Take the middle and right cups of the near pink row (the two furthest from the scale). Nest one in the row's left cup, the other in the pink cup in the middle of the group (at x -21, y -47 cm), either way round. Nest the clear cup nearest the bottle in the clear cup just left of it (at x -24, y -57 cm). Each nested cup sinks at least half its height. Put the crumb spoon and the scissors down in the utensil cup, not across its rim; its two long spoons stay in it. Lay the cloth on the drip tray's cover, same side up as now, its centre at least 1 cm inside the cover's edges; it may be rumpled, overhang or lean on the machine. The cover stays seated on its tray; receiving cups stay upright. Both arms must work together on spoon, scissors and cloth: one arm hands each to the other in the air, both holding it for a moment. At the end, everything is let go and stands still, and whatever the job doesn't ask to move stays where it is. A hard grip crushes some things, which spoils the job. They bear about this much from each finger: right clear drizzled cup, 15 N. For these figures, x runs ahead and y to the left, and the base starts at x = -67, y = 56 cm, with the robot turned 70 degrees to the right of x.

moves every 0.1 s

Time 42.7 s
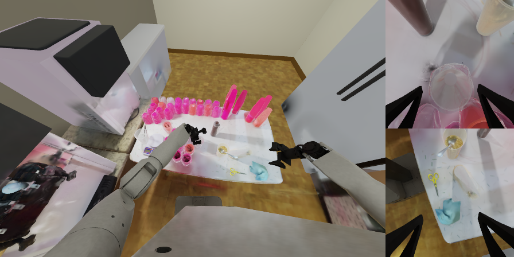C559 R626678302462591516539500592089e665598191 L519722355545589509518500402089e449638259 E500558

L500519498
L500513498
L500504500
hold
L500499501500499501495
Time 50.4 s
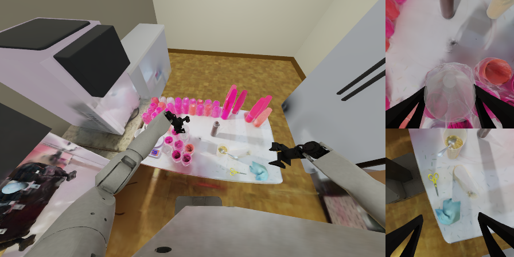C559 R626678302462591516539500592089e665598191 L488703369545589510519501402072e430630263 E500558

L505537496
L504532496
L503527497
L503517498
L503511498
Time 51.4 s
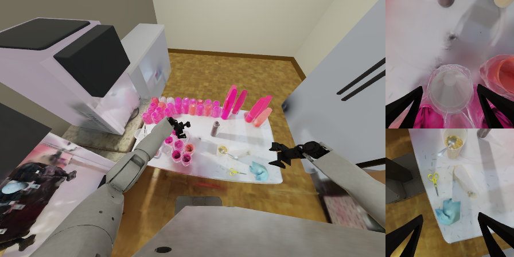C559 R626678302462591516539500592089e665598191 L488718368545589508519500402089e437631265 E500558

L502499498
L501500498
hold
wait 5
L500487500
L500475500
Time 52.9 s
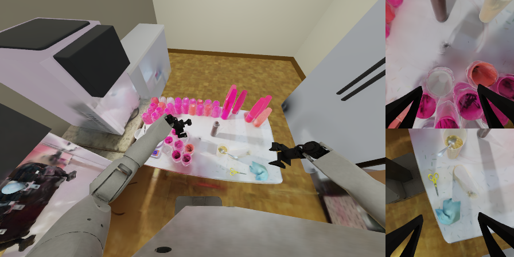C559 R626678302462591516539500592089e665598191 L491700358544589510521501402089e424632254 E500558

L499505464499496500500
L506499451500495499500
L503500442500492500500
L506496428500492500500e479509434
L505503416498491500500e481508426
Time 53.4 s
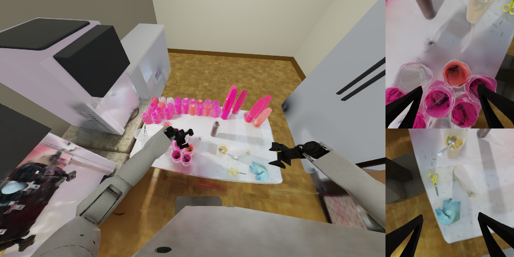C559 R626678302462591516539500592089e665598191 L494700337544589514530501405089e418637235 E500558

L505513422498492500500e488508430
L506519430499493500500e494507436
L503530452499495500500e503507454
L500540470499497500500e509507472
L498533488
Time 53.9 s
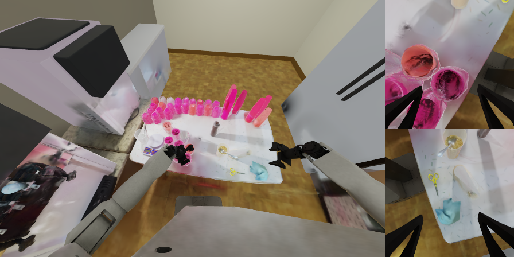C559 R626678302462591516539500592089e665598191 L494714314542590515537498407089e416640216 E500558

L500518500
L500502507
L499498506
L498499503
L498498503
L498498502
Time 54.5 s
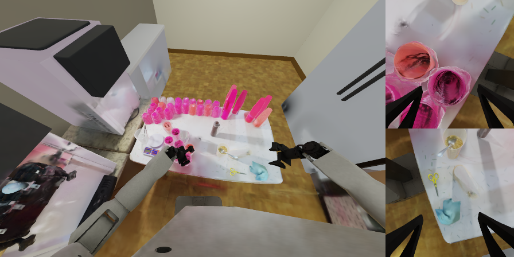C559 R626678302462591516539500592089e665598191 L495716315542589516537499407089e418641216 E500558

L499498502
L500498501
hold
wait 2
L498507500
L497515501
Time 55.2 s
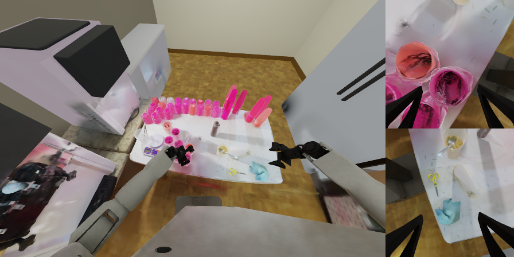C559 R626678302462591516539500592089e665598191 L494718316542589516537500407089e419642216 E500558

L497521500
L499521499
L501515500
L502510500
L502504500
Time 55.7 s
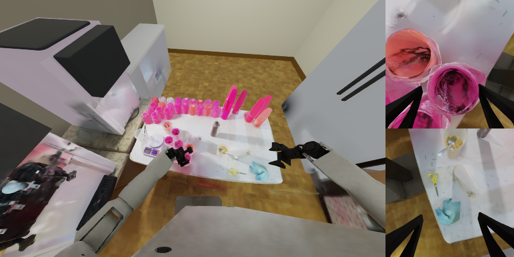C559 R626678302462591516539500592089e665598191 L492726317542589517538500407089e421643216 E500558

L503500499
L502499499500500500495
L502499499500500500495
L502499498499500500495
L502499498499500500495
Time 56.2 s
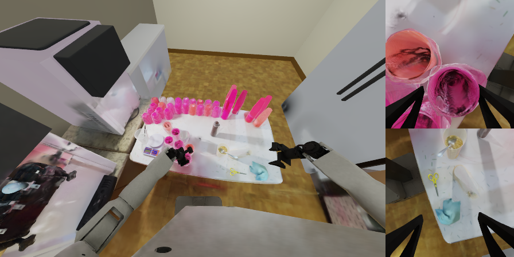C559 R626678302462591516539500592089e665598191 L493726317542589517538500407083e422643216 E500558

L501499499500500500495
L501498500500500500495
L500499499500500500495
L500499499500500500495
L500499499500500500495
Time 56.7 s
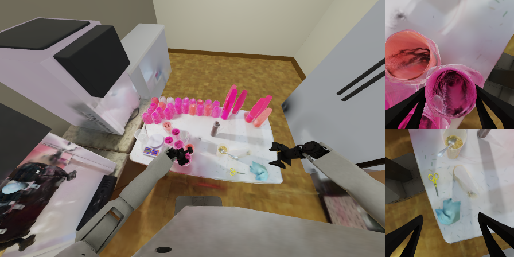C559 R626678302462591516539500592089e665598191 L493726317542589517538500407073e422643216 E500558

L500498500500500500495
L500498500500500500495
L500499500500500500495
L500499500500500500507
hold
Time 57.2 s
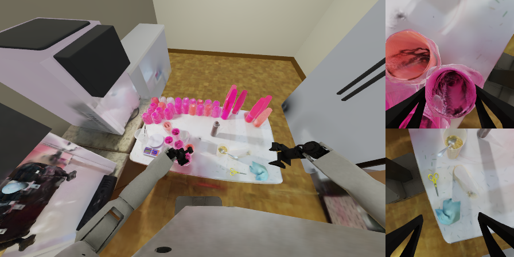C559 R626678302462591516539500592089e665598191 L493726317542589517538500407072e421643216 E500558

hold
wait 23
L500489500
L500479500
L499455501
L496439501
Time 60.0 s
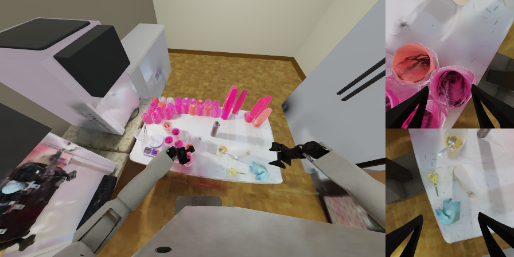C559 R626678302462591516539500592089e665598191 L496719316543589516537499407069e420642216 E500558

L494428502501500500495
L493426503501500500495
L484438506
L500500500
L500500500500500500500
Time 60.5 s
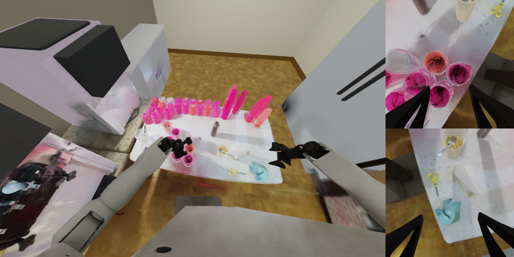C559 R626678302462591516539500592089e665598191 L492694319542589519538502407064e410636218 E500558

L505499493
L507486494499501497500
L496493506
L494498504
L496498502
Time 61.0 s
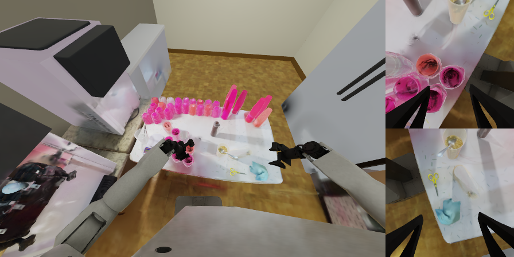C559 R626678302462591516539500592089e665598191 L496692315545588516536498407064e411637217 E500558

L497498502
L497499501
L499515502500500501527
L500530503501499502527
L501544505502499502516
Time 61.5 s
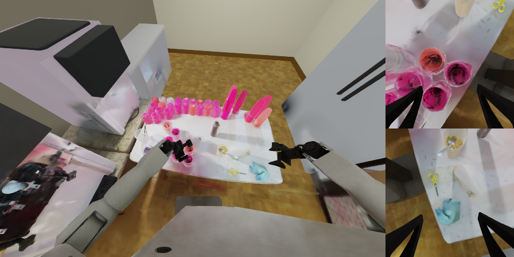C559 R626678302462591516539500592089e665598191 L492700318541589518538501408088e412638217 E500558

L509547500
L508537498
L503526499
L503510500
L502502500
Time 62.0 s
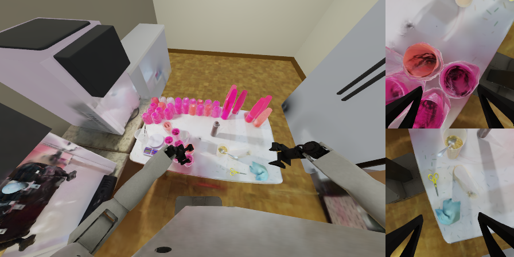C559 R626678302462591516539500592089e665598191 L494714317542589518538501407089e418641216 E500558

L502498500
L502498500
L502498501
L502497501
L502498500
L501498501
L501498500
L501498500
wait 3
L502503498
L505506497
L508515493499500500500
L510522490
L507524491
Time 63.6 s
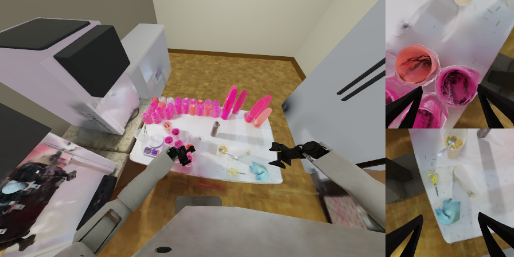C559 R626678302462591516539500592089e665598191 L497719316542589518538501407089e421643215 E500558

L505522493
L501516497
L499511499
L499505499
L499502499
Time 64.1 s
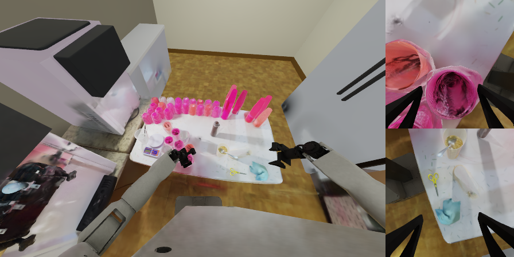C559 R626678302462591516539500592089e665598191 L498725315542589518538501407089e423644215 E500558

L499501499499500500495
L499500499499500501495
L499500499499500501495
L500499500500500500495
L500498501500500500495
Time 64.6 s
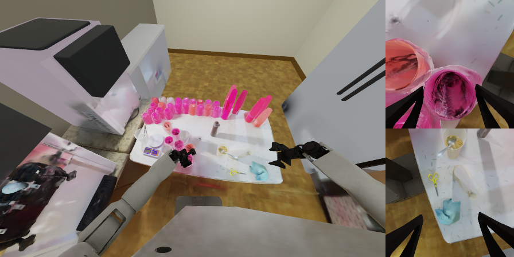C559 R626678302462591516539500592089e665598191 L498726314542589517537500407080e424644215 E500558

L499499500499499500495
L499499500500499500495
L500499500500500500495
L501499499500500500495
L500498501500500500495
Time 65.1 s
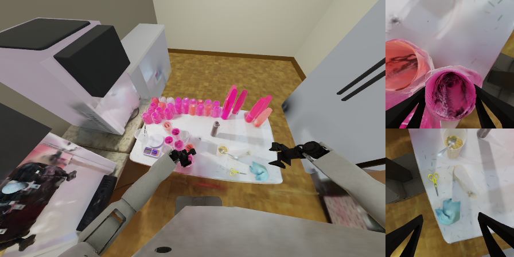C559 R626678302462591516539500592089e665598191 L498726314542589517537500407072e424644215 E500558

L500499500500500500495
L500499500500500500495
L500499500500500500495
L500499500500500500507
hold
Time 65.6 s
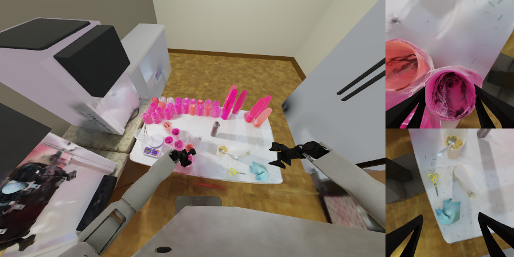C559 R626678302462591516539500592089e665598191 L498726314542589517537500407071e424644215 E500558

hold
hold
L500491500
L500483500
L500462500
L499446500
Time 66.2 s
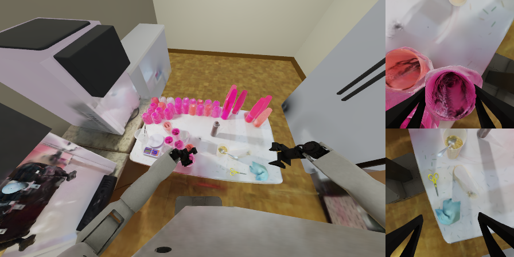C559 R626678302462591516539500592089e665598191 L500718313542589516537500407071e421643215 E500558

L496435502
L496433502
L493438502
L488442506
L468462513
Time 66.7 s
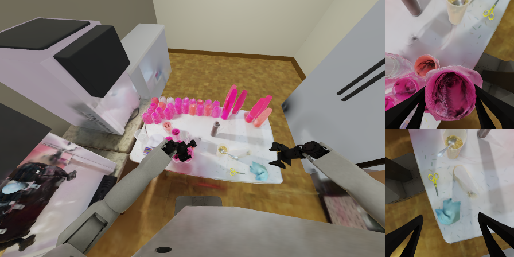C559 R626678302462591516539500592089e665598191 L497690314543589516537499407071e411637217 E500558

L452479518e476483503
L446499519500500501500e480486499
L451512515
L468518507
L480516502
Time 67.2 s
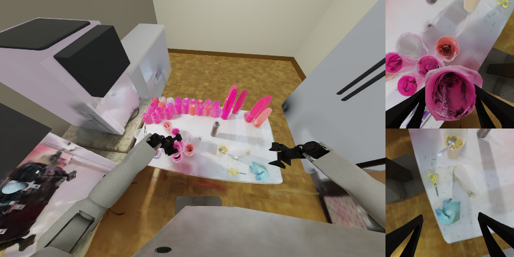C559 R626678302462591516539500592089e665598191 L475691323541589517538500408071e403632218 E500558

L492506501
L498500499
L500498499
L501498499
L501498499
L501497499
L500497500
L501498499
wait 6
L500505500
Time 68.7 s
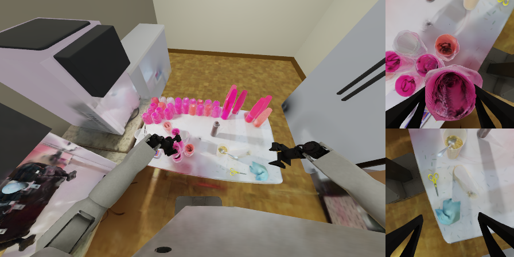C559 R626678302462591516539500592089e665598191 L475692323542589517537500407071e404632218 E500558

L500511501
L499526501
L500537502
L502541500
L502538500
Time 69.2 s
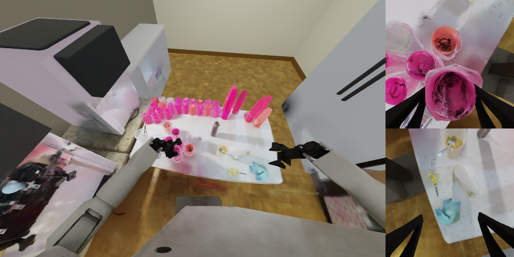C559 R626678302462591516539500592089e665598191 L474704323542589516537499407071e407635217 E500558

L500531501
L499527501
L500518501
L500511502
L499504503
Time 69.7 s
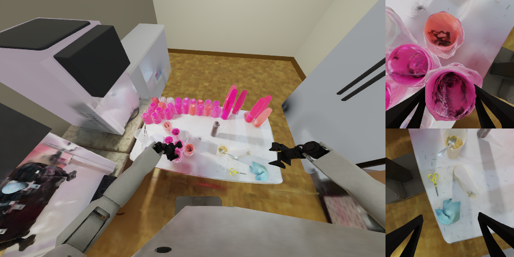C559 R626678302462591516539500592089e665598191 L475716323543589516538499407071e412638217 E500558

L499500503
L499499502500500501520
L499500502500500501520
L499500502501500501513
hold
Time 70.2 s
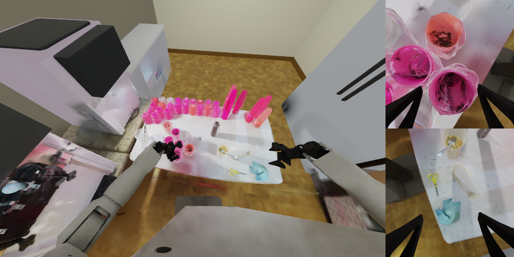C559 R626678302462591516539500592089e665598191 L475716323542589517537500407089e412638218 E500558

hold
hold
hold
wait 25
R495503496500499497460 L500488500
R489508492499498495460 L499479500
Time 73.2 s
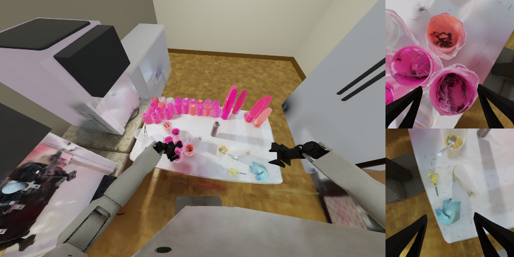C559 R625679301463592515539500592065e665599191 L476715324542589517537500407089e412638217 E500558

R476519482497494489464 L503456500500500499500
R467526477496491484485 L502441498500499498500
R461527477496489481500 L515437494504494492495
R460526480497489481500 L529444487506489487495
R465529487498491483500 L548457472506486481495
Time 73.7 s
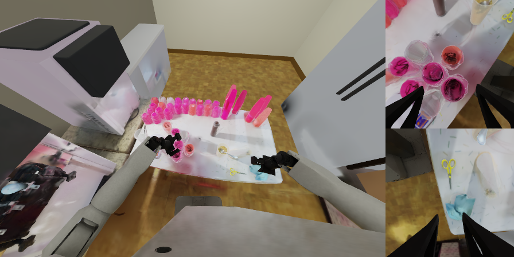C559 R610695287489599502524501597039e663603196 L480688324549582529547503412084e410636209 E500558

R464534490498492486500 L565464461506486477495
R472540498499495491500 L567460464508483475495e564522426
R481543507501497495500 L568452466509480473495e576518421
R492546513 L564450470510480473495e580512423
R494548514e468533503 L564450470509480473495e583505425
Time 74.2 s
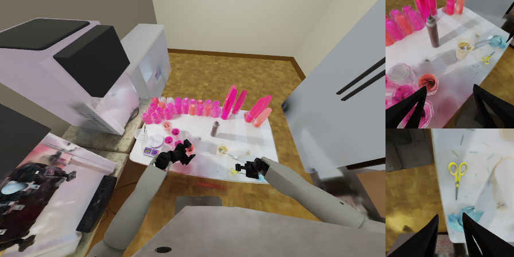C559 R600717286501600500517500599039e651619201 L505675311563561548564494423074e430644184 E500558

R494549512e466532503 L551457476508483477495e571500438
R489551509 L538466480505486482495e557496450
R490544508 L522478487503491489495e536495469
R494537509 L508490494501497495495
R496524508 L498497500500500500495
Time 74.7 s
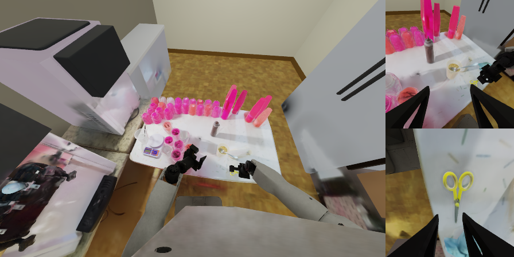C559 R597739289500600499518501598039e638631203 L518665305566545560572485432065e449644168 E500558

R498514507 L496497503500500501495
R499505504 L499498501500500500495
R500500503 L499498501500500500495
R501499502 L499498500500500500495
R500499502 L499498499500500500495
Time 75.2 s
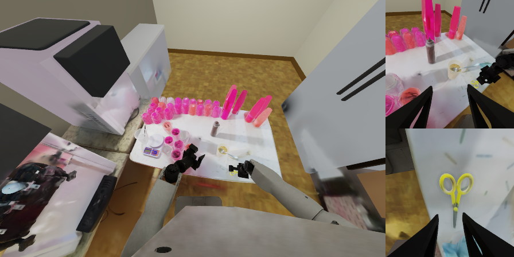C559 R597742290501600500518500598039e636633205 L518665305566545561572485432055e448644169 E500558

R500499502 L499499499500500500495
L499499500500500500495
L499498501500500500495
L500498500500500500495
L500499500500500500495
